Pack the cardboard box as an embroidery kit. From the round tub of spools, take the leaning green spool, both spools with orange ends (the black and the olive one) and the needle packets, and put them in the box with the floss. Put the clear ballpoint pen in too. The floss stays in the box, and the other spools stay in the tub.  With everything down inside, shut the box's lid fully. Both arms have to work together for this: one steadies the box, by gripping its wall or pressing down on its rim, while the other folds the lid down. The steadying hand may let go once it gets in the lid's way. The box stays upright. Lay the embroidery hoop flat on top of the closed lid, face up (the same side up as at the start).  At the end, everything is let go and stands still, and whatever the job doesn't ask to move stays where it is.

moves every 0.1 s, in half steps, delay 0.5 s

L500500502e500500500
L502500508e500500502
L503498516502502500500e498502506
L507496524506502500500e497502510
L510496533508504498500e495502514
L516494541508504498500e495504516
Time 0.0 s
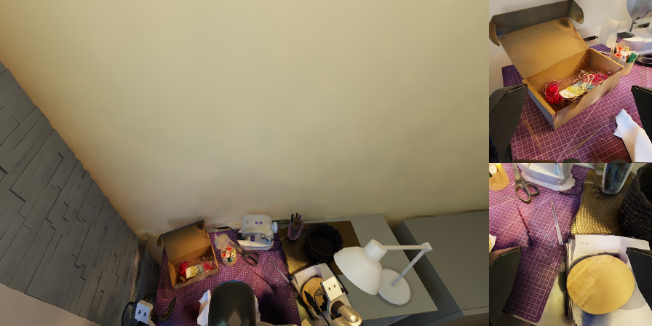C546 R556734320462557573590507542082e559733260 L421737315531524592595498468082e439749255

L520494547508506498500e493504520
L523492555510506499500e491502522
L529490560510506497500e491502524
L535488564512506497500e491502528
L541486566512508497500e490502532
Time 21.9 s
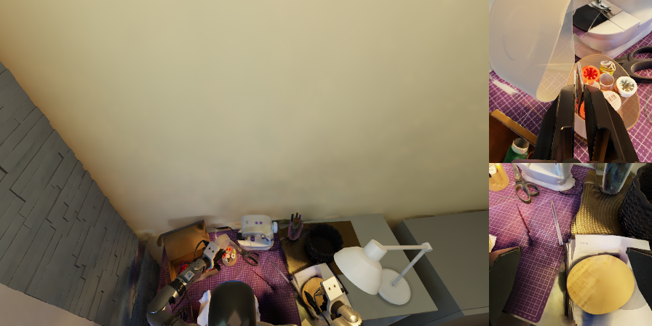C546 R556734320462557573590507542082e559733260 L469765367556548567577499436006e423726299

L502488498
L500476498
L500470498
L500466500
L502464500
L500462500
L500462500
L500462500
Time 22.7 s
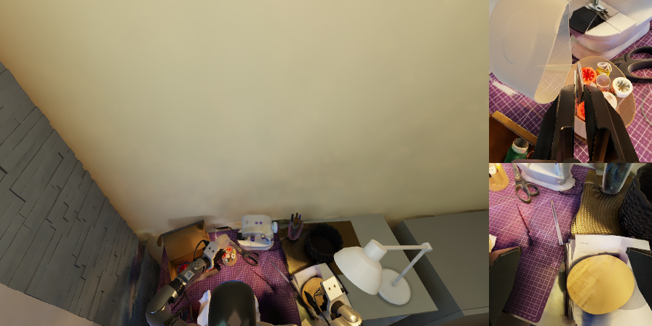C546 R556734320462557573590507542082e559733260 L469763367557549566576499435006e422725299

L500462502
L500462502
L500464500
L500464496
L500462494500500500494
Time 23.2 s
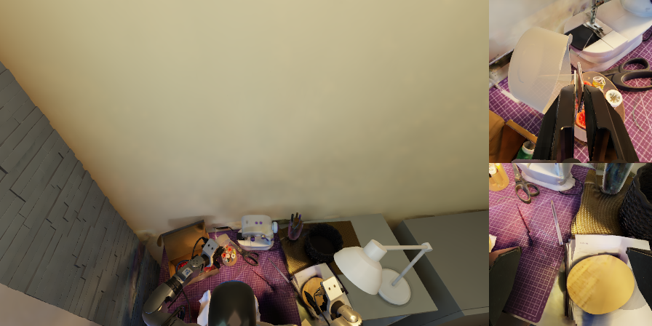C546 R556734320462557573590507542082e559733260 L469756366557549566576499435006e420722299

L500468496
L492474492496500506494
L485480485491500512494
L479486481489502517494
L477494477487504519494
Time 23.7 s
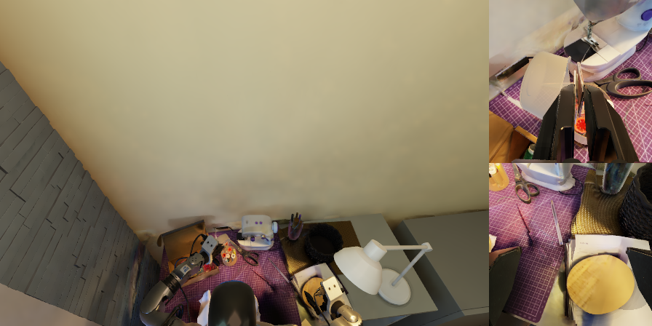C546 R556734320462557573590507542082e559733260 L469749366557549566576499435006e419718299

L473496477487504521494
L477500479487502517494
L477502477487502517494
L475502477487502517494
L473500477485502521494
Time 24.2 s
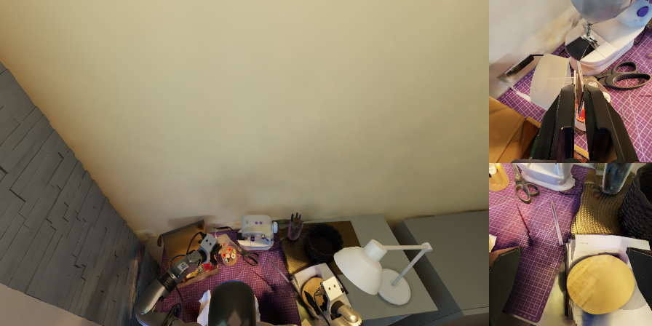C546 R556734320462557573590507542082e559733260 L467744363553556564575504434006e418713299

L477500479487502517494
L473502481487502519494
L469504482485502521494
L465502484485502525494
L471506488489500519494
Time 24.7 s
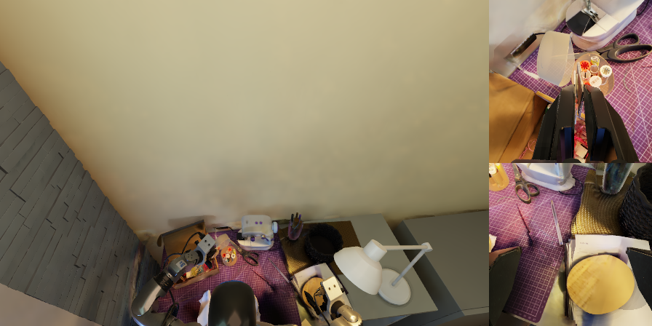C546 R556734320462557573590507542082e559733260 L462743359546568557572509431006e417707298

L468508494487500519494
L466506498487502521494
L458504500485500525494
L458508504485500525494
L458510508485500525494
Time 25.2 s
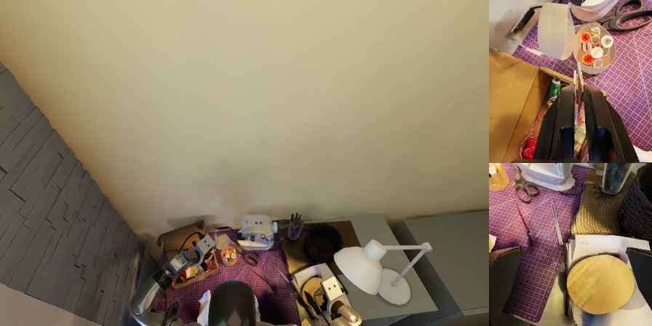C546 R556734320462557573590507542082e559733260 L457742354536580548567513427006e418703299

L457510512487500525494
L461510512489500519494
L463510514489500519494
L465508518491500520494
L465508520491500520494
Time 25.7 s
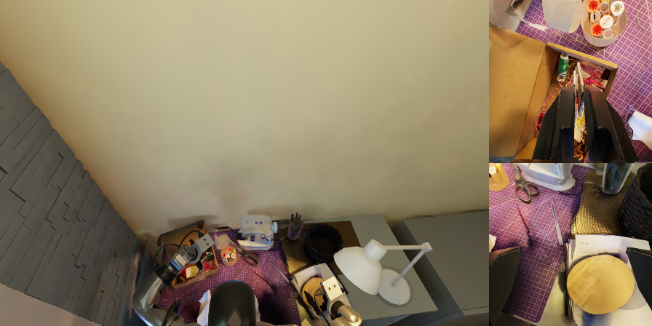C546 R556734320462557573590507542082e559733260 L452742354524589539562516423006e420700302

L463508520491500520494
L465512518491500518494
L467516518493500518494
L467518518493500516494
L473520517495500514494
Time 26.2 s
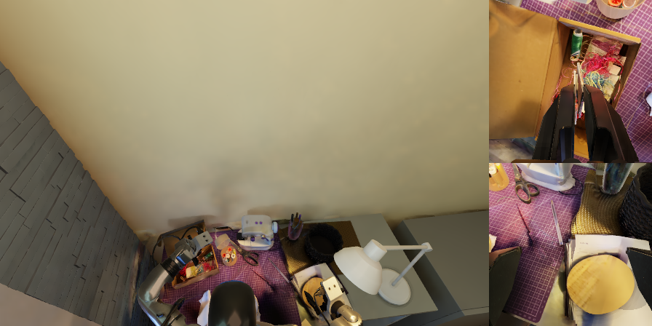C546 R556734320462557573590507542082e559733260 L445744356511595530558518420006e424698306

L477524515497498510494
L483528511500498508494
L486520507500498506494
L490518507
L492524508
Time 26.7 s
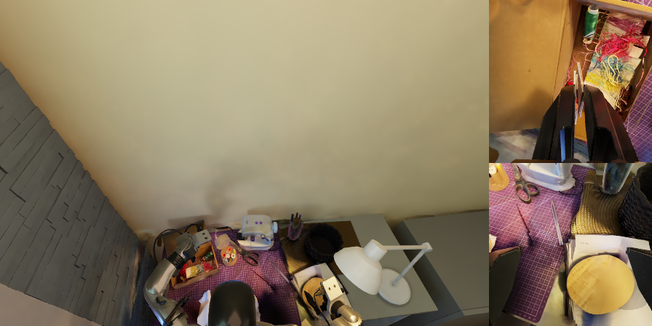C546 R556734320462557573590507542082e559733260 L440748359500597523554519418006e427698309

L494532506
L496530508
L498526508
L498524508
L496522508
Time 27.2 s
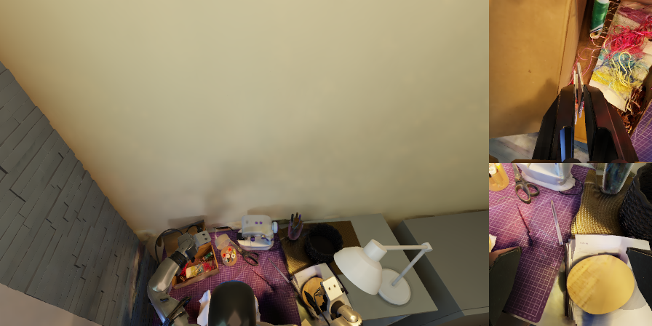C546 R556734320462557573590507542082e559733260 L438754360497598521553520417006e429700311

L498516506
L498514506
L498516504
L498516504
L498512504
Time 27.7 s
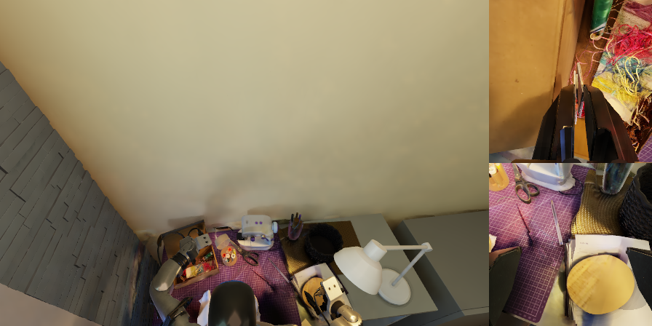C546 R556734320462557573590507542082e559733260 L437761361496598521552520417006e429704312

L498506504
L498502504
L498500504502498500514
L498500504502498500510
L498500502500498500506
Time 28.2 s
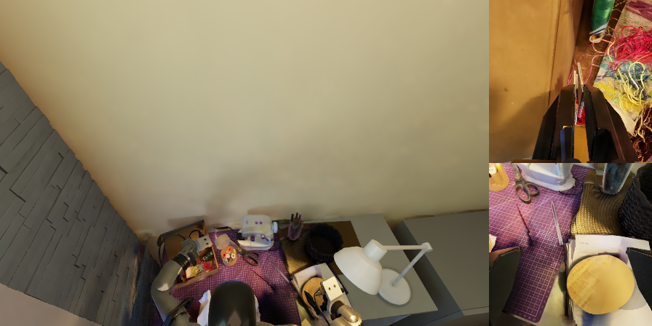C546 R556734320462557573590507542082e559733260 L437765361496598521552520417006e429706312

hold
hold
hold
L498488500500500500505
L498476498500500500505
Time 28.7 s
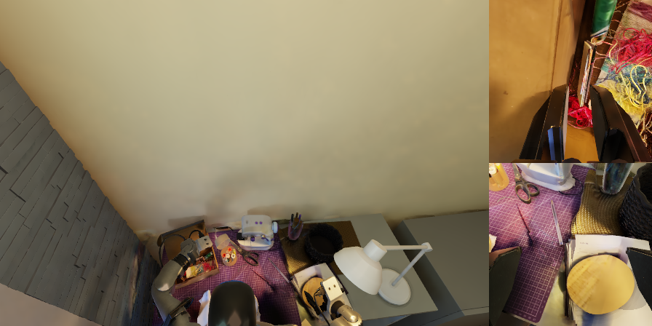C546 R556734320462557573590507542082e559733260 L437765361496597522552521417016e429707312

L500466496
L498466496
L498478496
L496490496
L496496498
